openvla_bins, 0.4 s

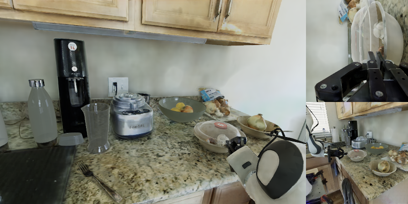R 290 161 574, 10 -19 98, -6 98 20, 8. Camera 394, 6 -95 -31

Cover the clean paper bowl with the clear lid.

128 128 128 128 128 128 66
